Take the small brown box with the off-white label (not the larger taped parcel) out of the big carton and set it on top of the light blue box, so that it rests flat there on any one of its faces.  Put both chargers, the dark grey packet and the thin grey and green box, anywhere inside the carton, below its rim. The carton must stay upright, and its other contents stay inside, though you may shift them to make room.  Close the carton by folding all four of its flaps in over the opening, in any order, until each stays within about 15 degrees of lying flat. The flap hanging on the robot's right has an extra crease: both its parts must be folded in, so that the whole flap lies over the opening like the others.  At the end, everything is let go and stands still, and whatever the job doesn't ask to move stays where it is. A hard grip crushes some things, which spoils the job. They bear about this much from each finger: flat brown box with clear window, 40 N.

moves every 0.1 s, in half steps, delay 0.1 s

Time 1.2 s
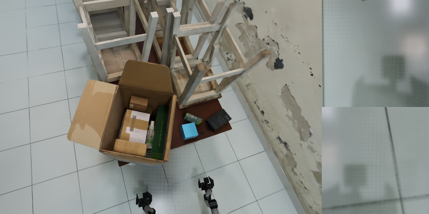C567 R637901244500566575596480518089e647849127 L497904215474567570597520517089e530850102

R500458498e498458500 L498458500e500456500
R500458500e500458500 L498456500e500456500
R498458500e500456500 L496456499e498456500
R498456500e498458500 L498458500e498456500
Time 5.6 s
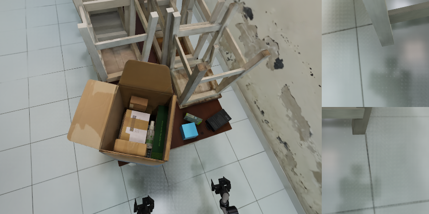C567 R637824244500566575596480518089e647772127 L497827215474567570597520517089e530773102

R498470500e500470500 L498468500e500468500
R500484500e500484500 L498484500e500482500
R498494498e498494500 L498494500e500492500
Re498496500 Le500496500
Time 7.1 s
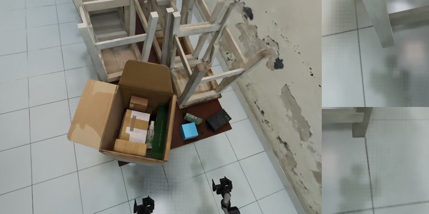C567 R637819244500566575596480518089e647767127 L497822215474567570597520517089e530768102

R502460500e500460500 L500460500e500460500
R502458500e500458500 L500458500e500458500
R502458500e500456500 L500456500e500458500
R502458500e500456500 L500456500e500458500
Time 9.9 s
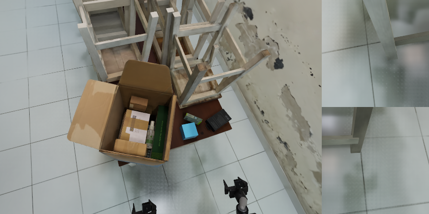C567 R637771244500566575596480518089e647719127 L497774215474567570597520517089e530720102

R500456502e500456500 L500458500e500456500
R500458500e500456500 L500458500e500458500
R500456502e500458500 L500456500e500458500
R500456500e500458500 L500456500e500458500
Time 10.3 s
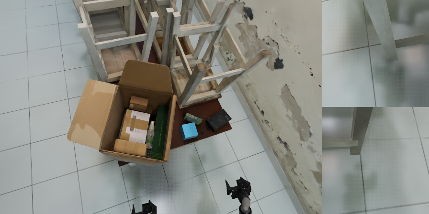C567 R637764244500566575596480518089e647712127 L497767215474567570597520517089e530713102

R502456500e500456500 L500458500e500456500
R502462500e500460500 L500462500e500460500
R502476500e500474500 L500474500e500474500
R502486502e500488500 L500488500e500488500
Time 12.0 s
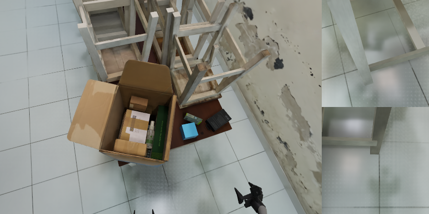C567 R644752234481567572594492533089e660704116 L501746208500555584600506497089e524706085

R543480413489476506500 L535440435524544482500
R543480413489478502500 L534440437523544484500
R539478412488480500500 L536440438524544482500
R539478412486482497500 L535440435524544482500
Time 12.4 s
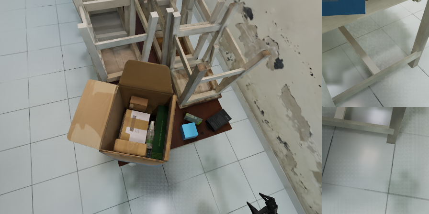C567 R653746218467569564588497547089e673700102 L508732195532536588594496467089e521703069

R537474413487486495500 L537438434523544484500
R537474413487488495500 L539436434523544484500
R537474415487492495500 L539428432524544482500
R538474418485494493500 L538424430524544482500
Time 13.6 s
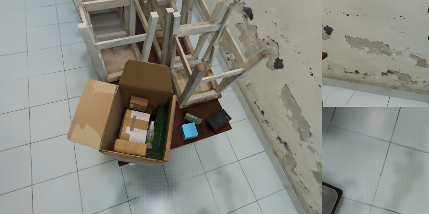C567 R672732187469582548582498556089e681689078 L524698166585489552552499415089e521700057

R495500495
R495500495
R496500497
hold
hold
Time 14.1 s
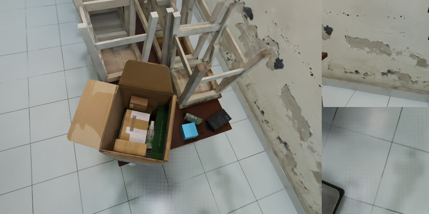C567 R672732186468582548582499557089e682689078 L524698165585489552552499415089e521700057

hold
B505498503
B509497506
B514495509
B517494510
B518494511
B519494511
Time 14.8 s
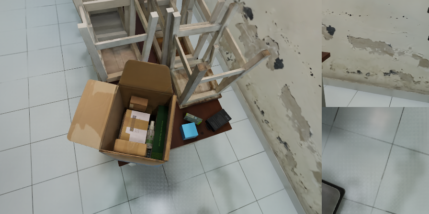C567 R670732190468582547581499558089e682689082 L523698167584489553553499415089e522700059

B518494511
B518493510
B518493510
B518493510
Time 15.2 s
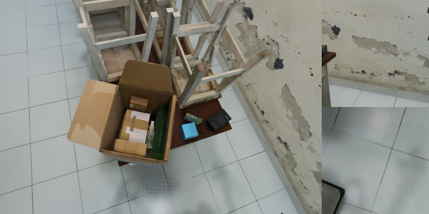C567 R668732197466582546580499560089e682689089 L522698171583489555555499417089e523700062

B519493511
B519493511
B519493511
B518494511
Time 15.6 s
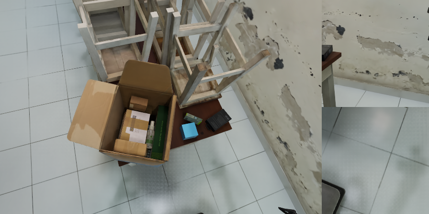C567 R666732204465582545579499562089e683689096 L521698174582489557557499418089e524700065

B518494510
B518494510
B518493510
B518493511
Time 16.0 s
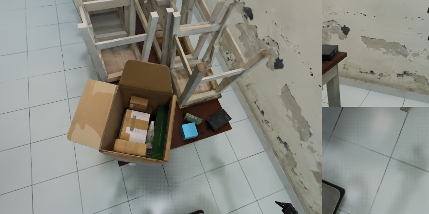C567 R664732210464582545577499564089e683689103 L519698177580489559559499419089e525700069

B518493511
B518493511
B519493511
B519493510
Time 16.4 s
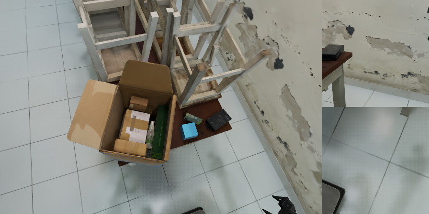C567 R662732217463582544576499565089e683689110 L518698180579489560561499421089e526700072

B519494510
B518494510
B518494511
B518493511
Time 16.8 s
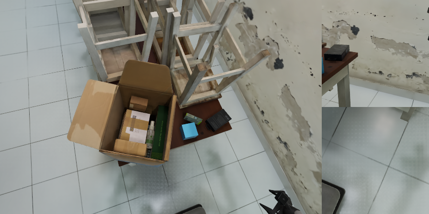C567 R659732223462582543574499567089e683689117 L516698184578489562562499422089e527700076

B518493511
B518493510
B518493510
B518493510
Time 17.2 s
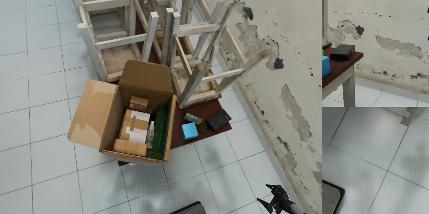C567 R656732230461582542573499569089e683689124 L514698187576489564564499423089e528700079

B518493511
B518493511
B518494511
B518494511
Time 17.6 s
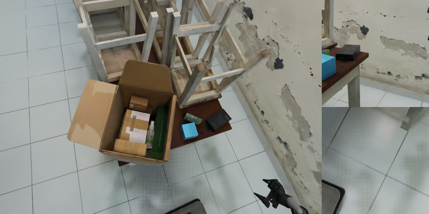C567 R654732236460582541571499570089e682689131 L512698190575489566566499425089e528700083

B519494510
B519493510
B519493510
B518493510
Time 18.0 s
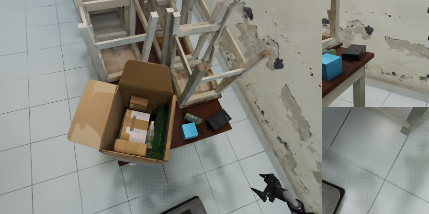C567 R651732242460582540569499572089e682689138 L510698193573489567568499426089e529700086

B518493511
B518493511
B518493511
B518493510
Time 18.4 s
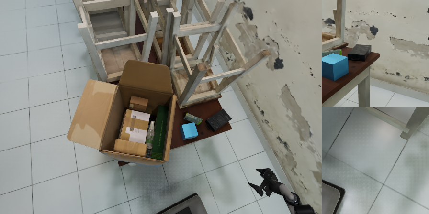C567 R648732249459582539568499574089e681689145 L509698196571489569569499428089e530700090

B518493510
B518493510
B518493511
B518494511
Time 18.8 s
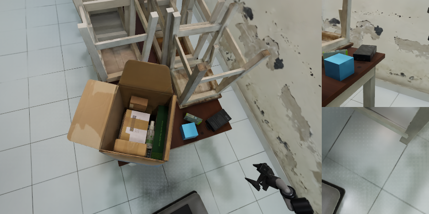C567 R645732255458582538566499575089e680689152 L507698199570489571571499430089e530700093

B518494511
B518494511
B518493510
B518493510
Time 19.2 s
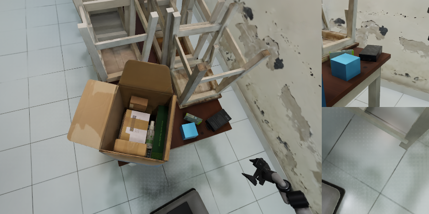C567 R641732261457582537564499577089e679689159 L505698202568489572573499431089e530700097

B518493510
B518493511
B518493511
B518493511
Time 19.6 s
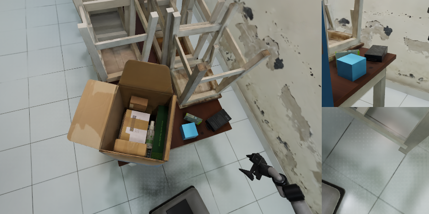C567 R638732267456582536563499578089e678689166 L503698205567489574574499433089e531700100

B518493511
B518493510
B518493510
B518493510
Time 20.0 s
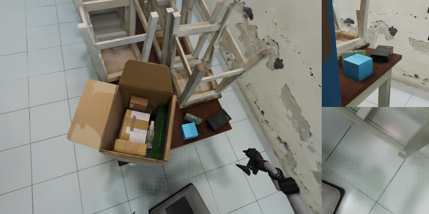C567 R634732273455582535561499579089e677689173 L500698208565489575576499435089e531700104

B518493511
B518493511
B518493511
B518493511
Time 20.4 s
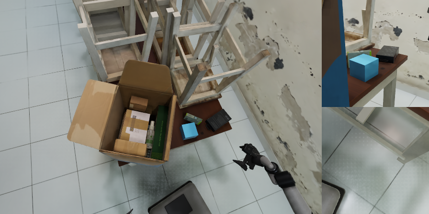C567 R630732279454582534559499581089e675689180 L498698211563489577577499436089e531700107

B518493510
B518494510
B518494510
B518494511
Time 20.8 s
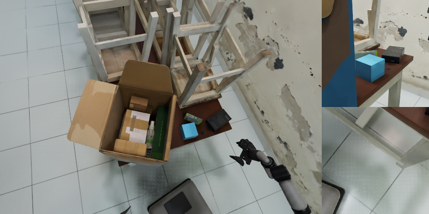C567 R627732285454582533557499582089e674689187 L496698214561489578579499438089e531700111

B518494511
B519494511
B519494510
B519494510
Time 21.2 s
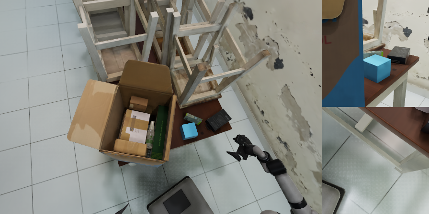C567 R623732290453582532555499583089e672689193 L494698217560489580580499440089e531700115

B519495510
B518495511
B518495511
B518495511
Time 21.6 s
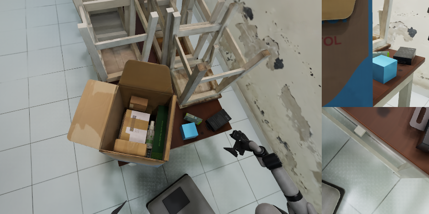C567 R619732296452582531553499585089e670689200 L492698219558489581581499442089e531700118

B519495511
B519495510
B519495510
B519495510
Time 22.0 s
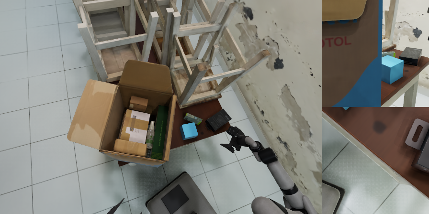C567 R614732302451582530551499586089e668689207 L489698222556489582583499444089e531700122

B519495510
B519495511
B518494511
B518494511
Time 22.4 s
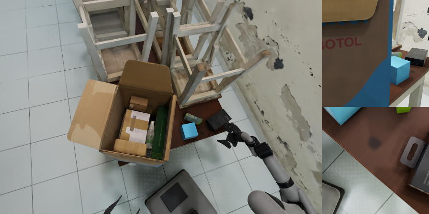C567 R610732307451582529549499587089e666689214 L486698225554489583584499446089e531700125

B518494510
B519495510
B519495510
B519495510
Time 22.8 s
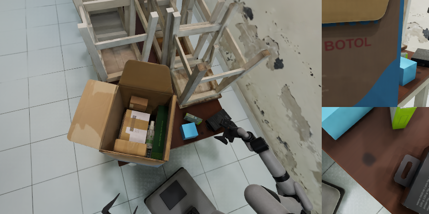C567 R606732312450582528547499588089e664689220 L484698227552489585585499447089e531700129

B519495511
B519495511
B519495511
B518495511
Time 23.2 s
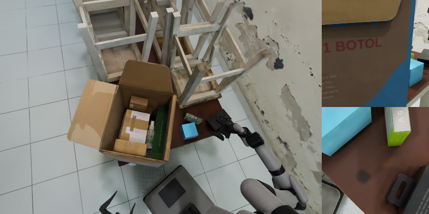C567 R601732318449582527545499589089e661689227 L481698230550489586586499449089e530700132

B518495510
B518495510
B519494510
B519494511
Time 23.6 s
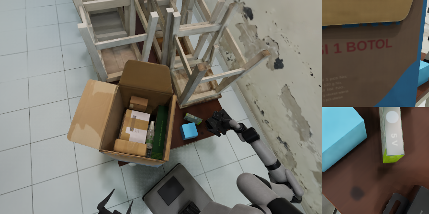C567 R596732323449582526543499590089e659689233 L479698232548489587587499451089e530700136

B519494511
B519495511
B519495510
B519495510
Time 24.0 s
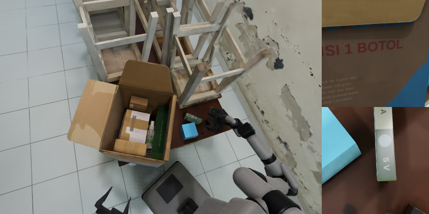C567 R592732328448582524541499591089e656689240 L476698234546489588588499453089e529700140

B518495510
B514496507
B509498504
hold
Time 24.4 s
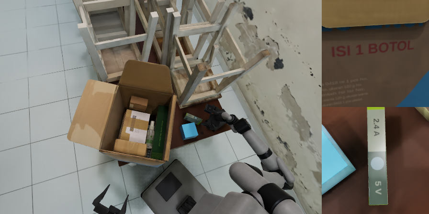C567 R587732332448582523539499592089e653689245 L474698237545489589589499455089e529700143

hold
hold
hold
R493510504498500496460
R486522506495498490460
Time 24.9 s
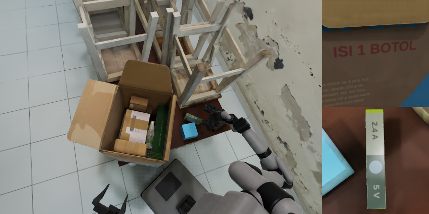C567 R586733332448582523539499592082e653689247 L473698237544489589589499455089e528700143

R481526512495498487460
R487522523500502486478
R487522520498502487494
R486524517498500487500
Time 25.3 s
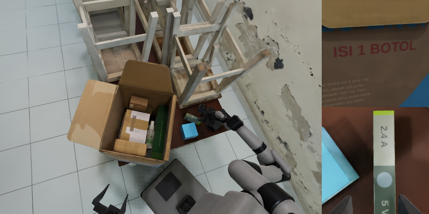C567 R582738333453586518538501593032e652688254 L473698237544489589589499455089e528700143

R487524520500500489500
R487524520500502489500
R488528522501502490500
R487530520503500494500
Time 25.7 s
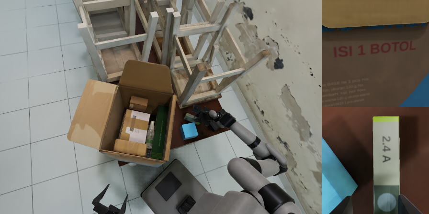C567 R578745334459590515538502593032e649688262 L473698237544489589589499455089e528700143

R488532519
R486532517
R492514514504502498474
R499498513504502498474
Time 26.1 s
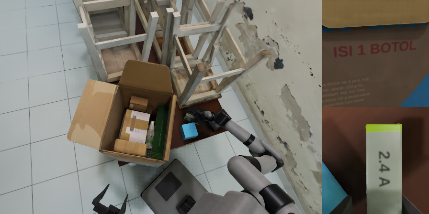C567 R576752336461591514538502593026e647688266 L473698237544489589589499455089e528700143

R502494510503502500487
R502494510503500500493
R500496508503500500493
R503496508504502498493
R502496507
